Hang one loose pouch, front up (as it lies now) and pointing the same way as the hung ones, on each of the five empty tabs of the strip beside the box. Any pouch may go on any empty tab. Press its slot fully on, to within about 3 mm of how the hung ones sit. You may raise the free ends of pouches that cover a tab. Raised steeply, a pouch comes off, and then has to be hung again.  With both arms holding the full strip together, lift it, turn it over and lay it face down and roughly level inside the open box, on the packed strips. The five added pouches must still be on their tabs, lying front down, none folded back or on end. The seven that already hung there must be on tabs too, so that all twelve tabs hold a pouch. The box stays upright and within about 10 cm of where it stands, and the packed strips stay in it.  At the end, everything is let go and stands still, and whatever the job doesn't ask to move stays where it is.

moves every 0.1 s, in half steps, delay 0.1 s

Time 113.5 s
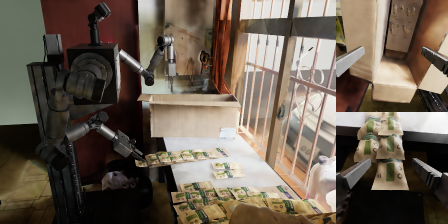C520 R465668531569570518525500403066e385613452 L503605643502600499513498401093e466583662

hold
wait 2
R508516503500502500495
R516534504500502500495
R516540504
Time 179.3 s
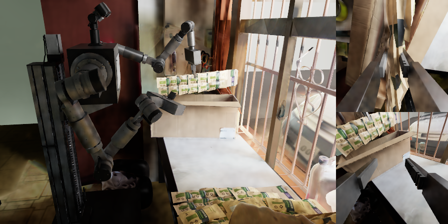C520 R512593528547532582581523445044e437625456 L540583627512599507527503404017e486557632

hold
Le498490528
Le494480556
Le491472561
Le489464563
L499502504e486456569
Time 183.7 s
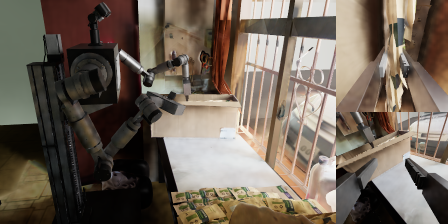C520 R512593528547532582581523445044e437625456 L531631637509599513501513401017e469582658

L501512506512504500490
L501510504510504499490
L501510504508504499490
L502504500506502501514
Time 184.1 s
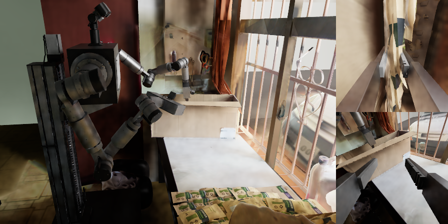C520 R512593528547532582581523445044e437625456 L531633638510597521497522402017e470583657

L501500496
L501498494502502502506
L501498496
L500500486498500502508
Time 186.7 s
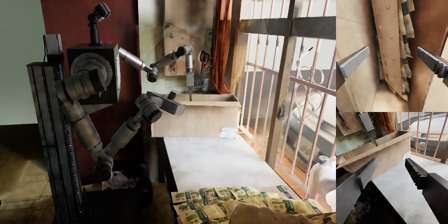C520 R512593528547532582581523445044e437625456 L536616631507600500495500400080e475572656

L512458504500500498509
L506478503
L502494502
hold
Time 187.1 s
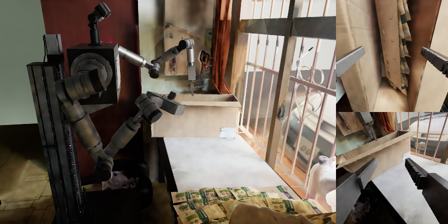C520 R512593528547532582581523445044e437625456 L538609632508600500495500400091e477567655

hold
L502502500500488502500
L504506501500476502500
L508510501500460500500
L510514501498446502500
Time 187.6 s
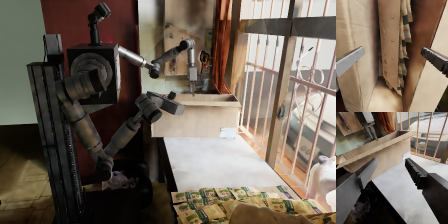C520 R512593528547532582581523445044e437625456 L539609632508600500509500400091e478567653

L508516501498444502500
L508514499498446502500
L510514501497446504500e508512469
L510514501500446502500e507512467
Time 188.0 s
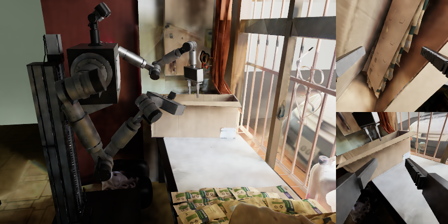C520 R512593528547532582581523445044e437625456 L541612632506600501550498413091e479569649

L508516499500444502500
L508516499498444502500
L508516501498446502500
L508516501498446502500
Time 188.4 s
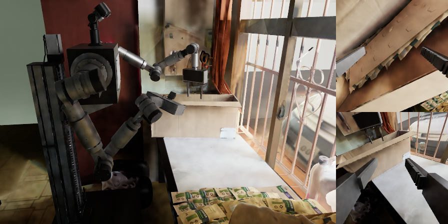C520 R512593528547532582581523445044e437625456 L542616632504600502582498443091e480571643

L508518499498448502500
L508520499498450502500
L508524501498456502500
L508530501500460502500
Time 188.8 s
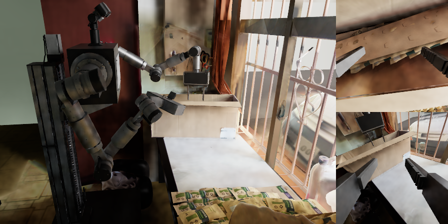C520 R512593528547532582581523445044e437625456 L544620632502600501598498479091e481572640

L504546501500476502500
L500560500500492502500
L498548500
L498530498
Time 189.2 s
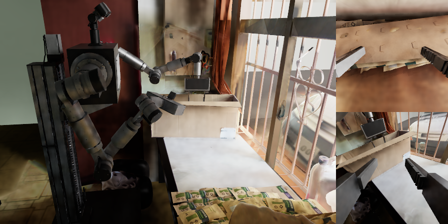C520 R512593528547532582581523445044e437625456 L545630632501600500600499494091e480576638

L500522498
L500522498
L499520496
L499520494
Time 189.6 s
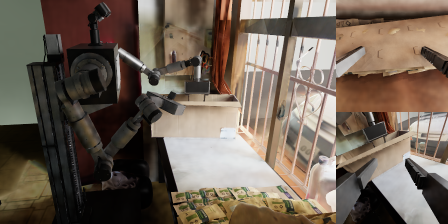C520 R512593528547532582581523445044e437625456 L546634632501600501600499495091e479578638

L499520492
L497518492
L497518490
L497520490
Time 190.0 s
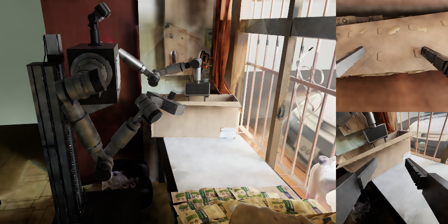C520 R512593528547532582581523445044e437625456 L546637631502600501600498495091e479579637

L500500500500500500500
L500500500
L496504499
L497496504
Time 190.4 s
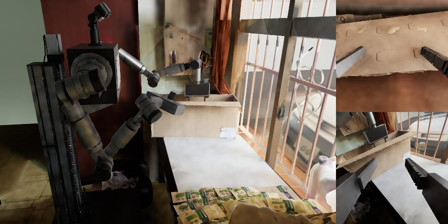C520 R512593528547532582581523445044e437625456 L546638631503600502600497496091e478580637

hold
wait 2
L498488502497502504500
L497474504
L484456502
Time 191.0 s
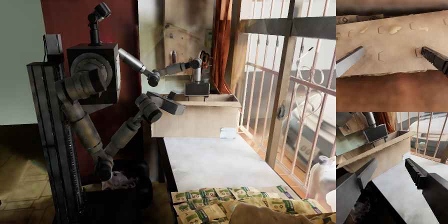C520 R512593528547532582581523445044e437625456 L545637631500600501600500495092e478580637

L469446502
L457450502
L447456501
L437466501
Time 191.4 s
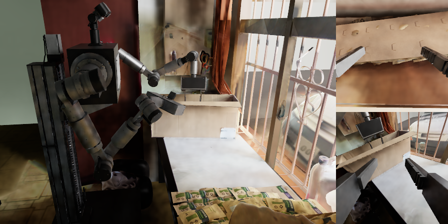C520 R512593528547532582581523445044e437625456 L538625630501600500600499494092e477581638

L431476500
L443482500
L460488500
L482496501
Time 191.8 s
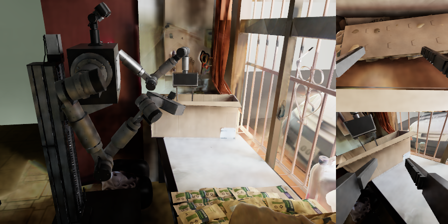C520 R512593528547532582581523445044e437625456 L525620630501600500600499494092e474587639

hold
hold
hold
L491502493499500506481
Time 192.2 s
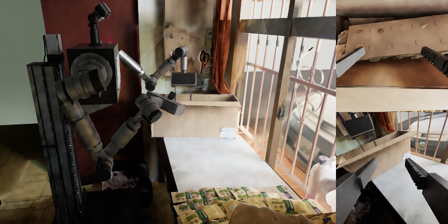C520 R512593528547532582581523445044e437625456 L523620630500600500600500494092e473588639

L484508484500500512481
L482508481502500514470
L480508483500500514477
L482508483500500512468
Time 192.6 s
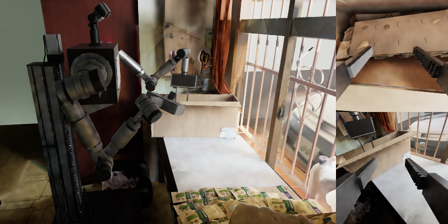C520 R512593528547532582581523445044e437625456 L519622628491600500599509495061e474588637

L482508481500500512477
L482508481500500514467e504492499
L482508483502500514476e506492501
L482512485503500510478
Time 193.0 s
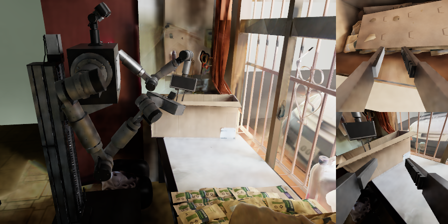C520 R512593528547532582581523445044e437625456 L515624623480598501598520494023e475587635

L482516487501500508487
L485524490499500504490
L485532494
L490520497
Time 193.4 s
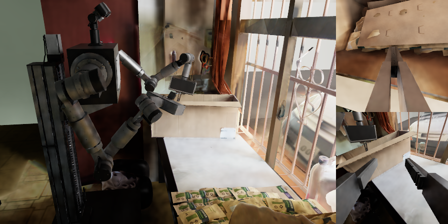C520 R512593528547532582581523445044e437625456 L512628621476597501597524494000e474588634

L498506500e499498510
Le503494510
hold
hold
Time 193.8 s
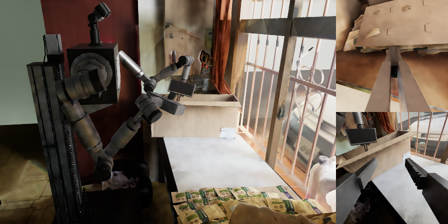C520 R512593528547532582581523445044e437625456 L511631621475597501597525494000e473590635

hold
L500512500
L500524500
L499520506
L498512512
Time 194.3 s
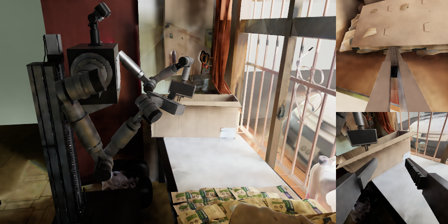C520 R512593528547532582581523445044e437625456 L511633621476597501597524494000e472591635

L500506514
L502504516
L501502518e501492524
L501500518e501490524
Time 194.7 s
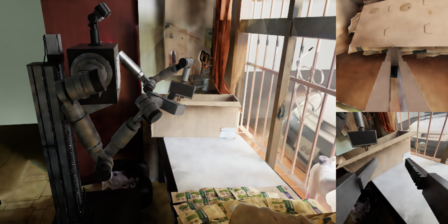C520 R512593528547532582581523445044e437625456 L511634623476597501597524494000e472592637

L501500510
hold
hold
hold
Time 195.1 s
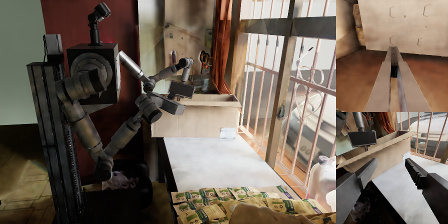C520 R512593528547532582581523445044e437625456 L511635626476597501597524495000e471591640

hold
L504486503
L507474507
L523454511500500498514
L535440511499500494512
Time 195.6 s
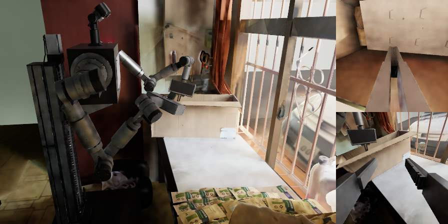C520 R512593528547532582581523445044e437625456 L513631627476597501597524495003e473588640

L553438511498500484538
L567440511499500480532
L573440512499500478540
L573438512499500478540
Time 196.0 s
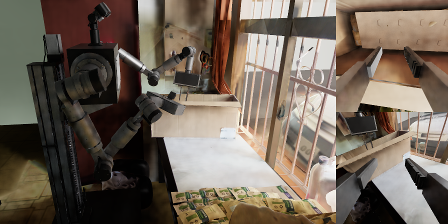C520 R512593528547532582581523445044e437625456 L524618629487599500599513494042e478578641

L555452510501500482540
L540464506500500486530
L522482505499500494517
L504498503
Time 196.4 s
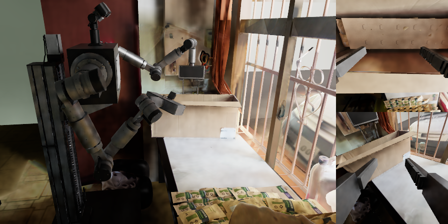C520 R512593528547532582581523445044e437625456 L535609631499600500600501494089e481570642

hold
hold
hold
hold
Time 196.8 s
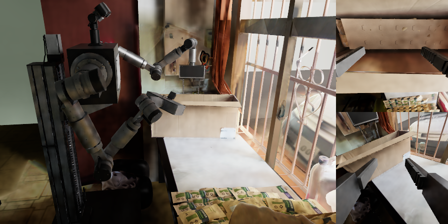C520 R512593528547532582581523445044e437625456 L536609631499600500600501494091e481570643

hold
hold
hold
hold
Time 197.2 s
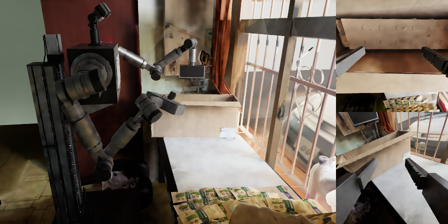C520 R512593528547532582581523445044e437625456 L536609631499600500600501494091e481570643

hold
hold
hold
hold
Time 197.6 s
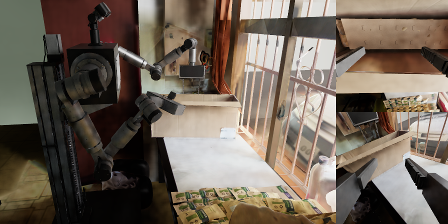C520 R512593528547532582581523445044e437625456 L536608631499600500600501494091e481570643

done
